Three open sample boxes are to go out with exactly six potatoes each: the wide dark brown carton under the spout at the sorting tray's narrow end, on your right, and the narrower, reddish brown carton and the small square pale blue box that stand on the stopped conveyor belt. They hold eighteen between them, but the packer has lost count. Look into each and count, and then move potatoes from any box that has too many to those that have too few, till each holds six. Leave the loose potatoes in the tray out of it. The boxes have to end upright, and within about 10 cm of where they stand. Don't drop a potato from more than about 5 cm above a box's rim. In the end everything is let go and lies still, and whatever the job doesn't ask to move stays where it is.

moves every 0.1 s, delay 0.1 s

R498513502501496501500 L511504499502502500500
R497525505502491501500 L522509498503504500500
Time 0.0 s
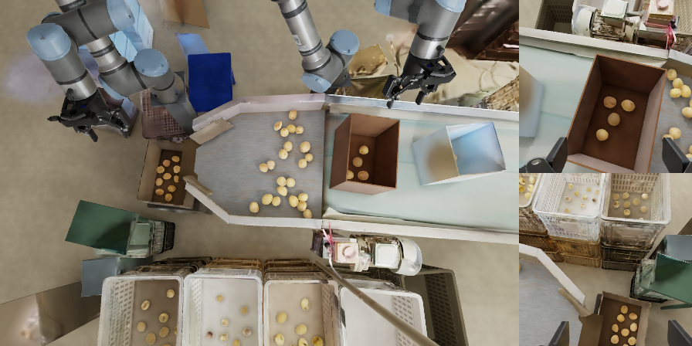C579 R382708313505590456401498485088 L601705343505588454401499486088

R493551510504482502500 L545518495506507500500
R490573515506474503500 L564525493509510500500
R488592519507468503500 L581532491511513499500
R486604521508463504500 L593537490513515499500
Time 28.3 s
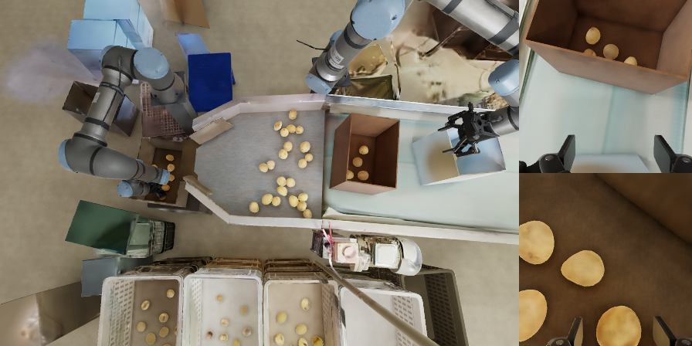C579 R351926310534592518557495418052 L643740329461592498490498599075

R500502500500500500460 L383502511499503519500
R500501500500500500460 L383501511499503519500
R500488500500500500460 L383501511499502519500
R500475500500500500460 L383501511499502518500
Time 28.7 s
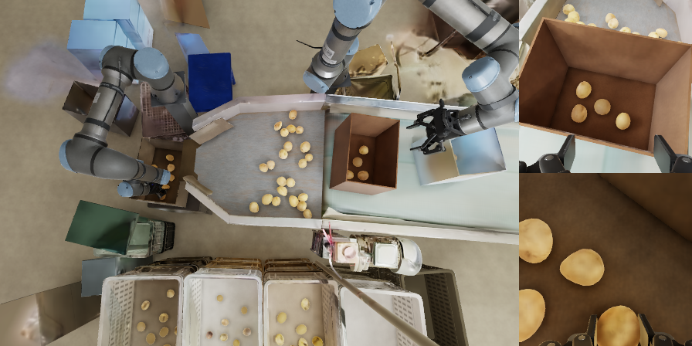C579 R351927310534592518557495418040 L615740331447585498493498600075

R502447501 L383501511499502518500
R503422501 L383502511499502518500
R507400504 L383503512499503519500
R510385506 L383504512499503519500
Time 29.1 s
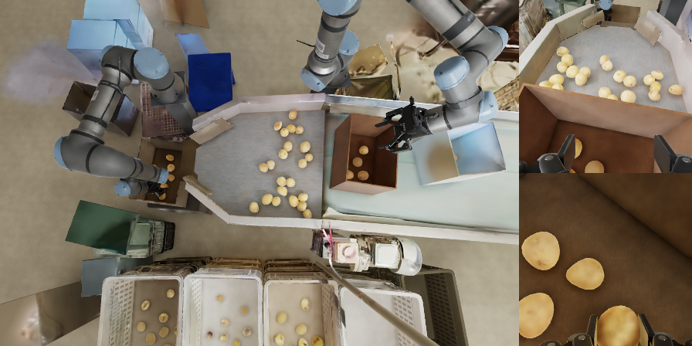C579 R352914311534592518557495418040 L587741332435576498495498600075

R512376509 L383506512499503519500
R514371510 L383508512499502519500
R514369512 L384510512500502519500
R515368512 L384512512500502519500
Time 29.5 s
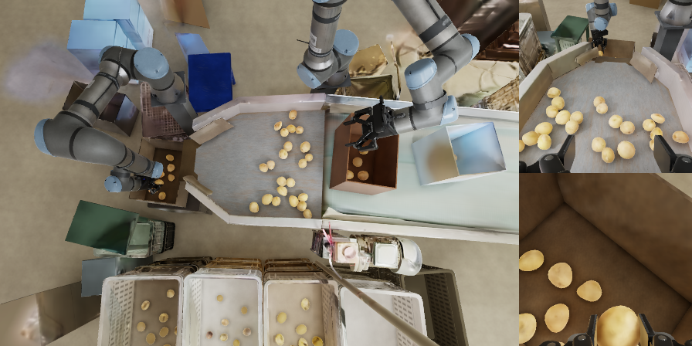C579 R354885312534592518557495418040 L559742334424565498497499600075

R518368513 L388514512500502518500
R522369513 L392514512499502517500
R539377514496497496490 L410513510499502514500
R555385514492494493490 L426511509499502512500
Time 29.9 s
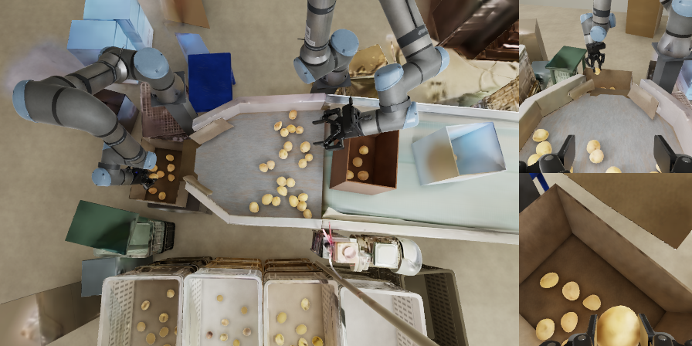C579 R359853315534592518557495418040 L533745336415553499499500600075

R575398514488491489490 L450507506500501508500
R591410514486489487490 L469504504500501505500
R601418514484487486490 L483503503
R607423514483487485490 L491502502
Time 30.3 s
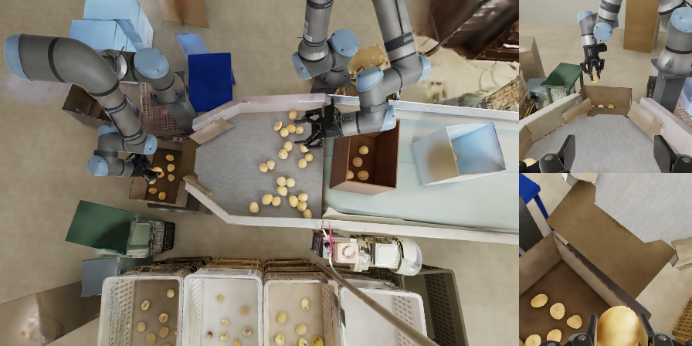C579 R377829318541590512562482423040 L521747337412548500500500600075

R610425514483486484490 L496501501
R611427514482486484490 L498501501
R612428515482486484490
R613429515482485484490
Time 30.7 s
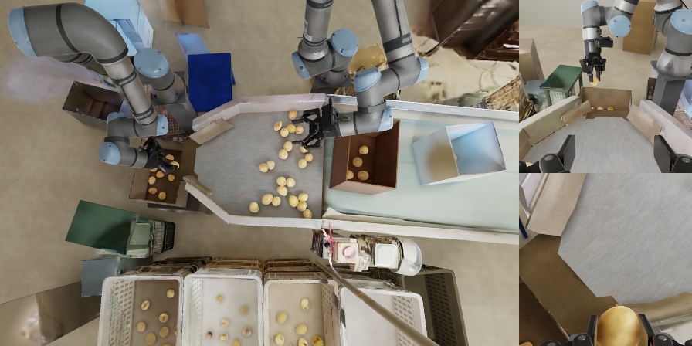C579 R403812321552585505566464434040 L520747337412547500500500600075

R614430516482485484490
R615432517483485484490
R616434518483485483490
R617435518483486483490
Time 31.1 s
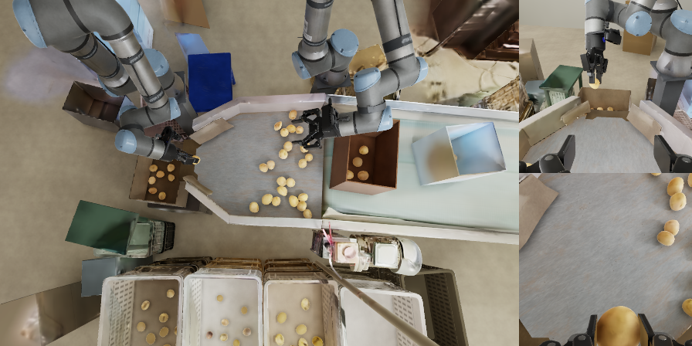C579 R431796324562578500567446449040 L520747337412547500500500600075

R617436519483486483490
R618437519483486483490
R617438518482486484490
R618437518482486484490
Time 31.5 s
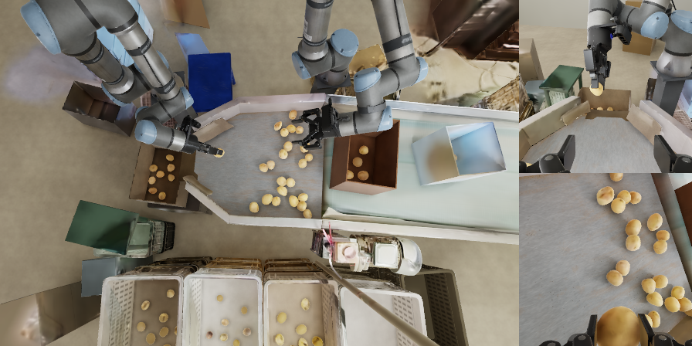C579 R459781329573568498564431466040 L520747337412547500500500600075

R618438518482486484490
R618438518482486484490
R614441517483487484490
R609443516484487485490
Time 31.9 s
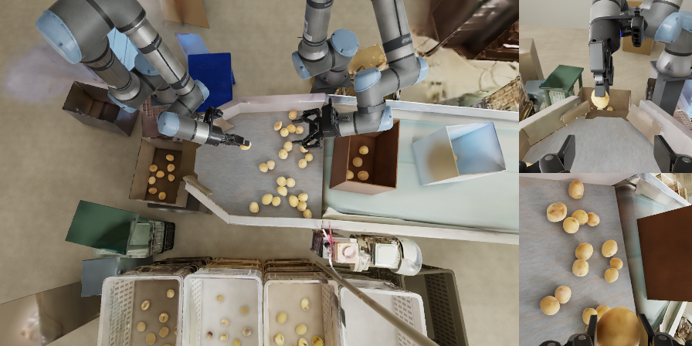C579 R487766333582558498557419484040 L520747337412547500500500600075

R591453514487489487490
R574461511489491490490
R549474508492494493490
R530484505495497496490
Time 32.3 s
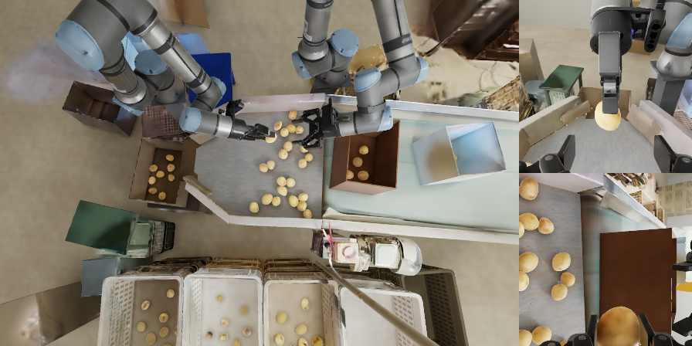C579 R508755337587549500549413497040 L520747337412547500500500600075

R516491502497499498490
R507495501
R503497500
R501499500
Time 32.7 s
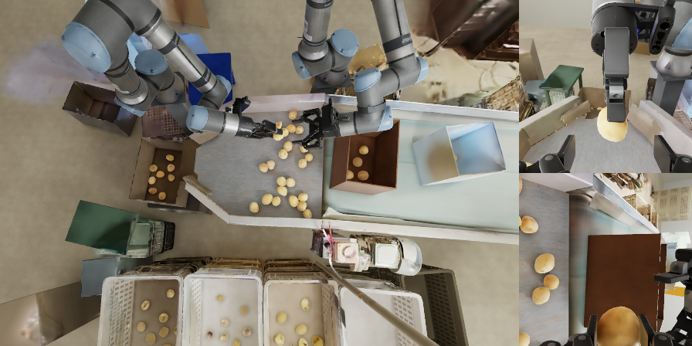C579 R512753338588547500547412500040 L520747337412547500500500600075

R501499499
hold
hold
hold
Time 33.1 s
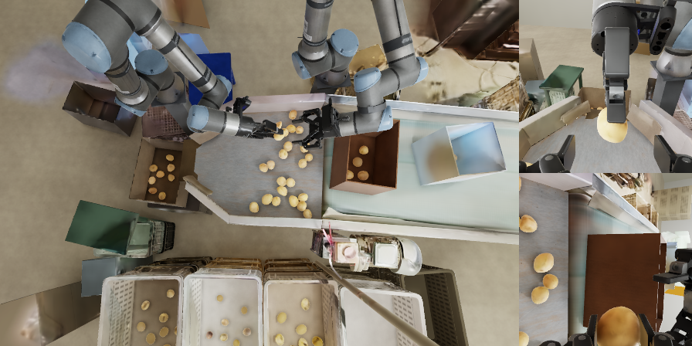C579 R512753338588547500547412500040 L520747337412547500500500600075

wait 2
L491505500
L482510500
L473516501
L466521502
L466521502
L467521502
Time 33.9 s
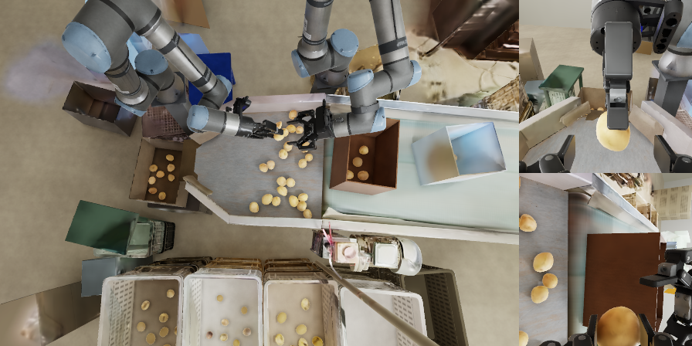C579 R512753338588547499547412500040 L514751337412547500500501600075

L475515502501500500460
L483511502501500500460
L490506501500500500460
L495504501
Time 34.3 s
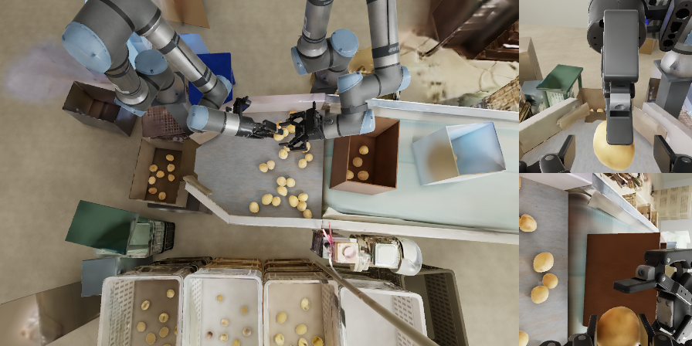C579 R512753338588547500547412500040 L508754337412547500500500600059

L497502501500500500460
L499502501500500500460
L499501501501500501462
L499501501501500501462
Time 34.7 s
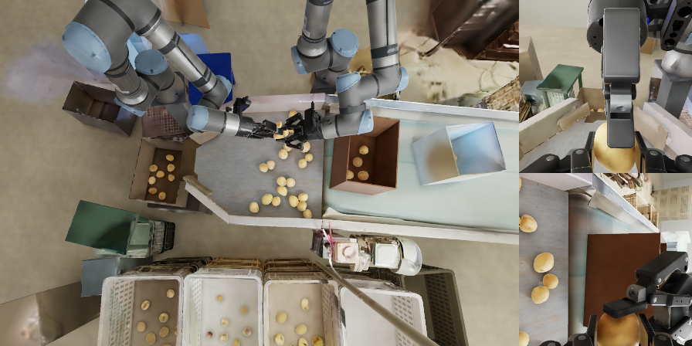C579 R512753338588547500547412500040 L508755337412547500500501600038

L499501501501500501462
hold
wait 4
R500499501500499500527
R501499501500499500527
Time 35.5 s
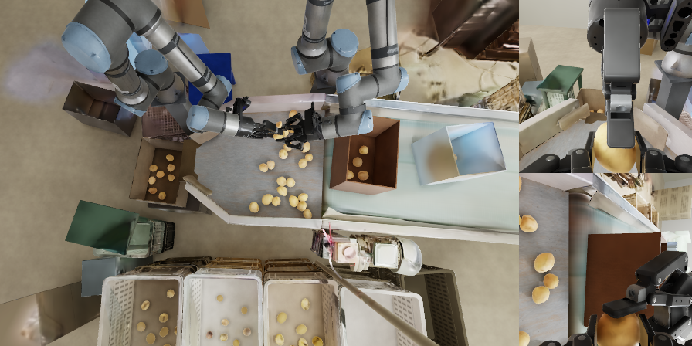C579 R512753338588547500547412500040 L508755337412547500500500600038

R501499501500499500527
R501499501500500499527
R489493501500500499522
R478487501500500500506
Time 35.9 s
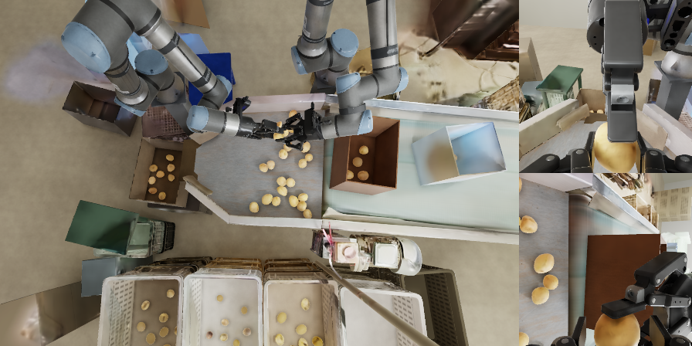C579 R512753338588547500547412500067 L508755337412547500500500600038

R455485501501501501500 L511495500
R436486500502501503500 L521489500
R420504496506503506500 L544480498500499499490
R410522493510504509500 L564471495500497498490
